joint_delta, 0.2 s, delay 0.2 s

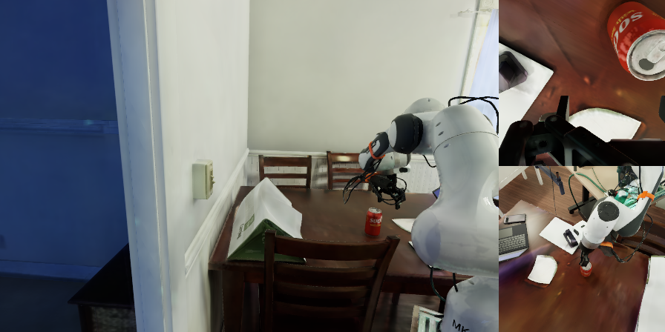R joints -67 49 -3 -73 -11 130 59, 755 243 159, 21 -12 -97, 50 87 0, 88. Camera -563 112 611, 80 55 -23, 57 -82 2

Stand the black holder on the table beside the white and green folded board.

R513471443431528494681501
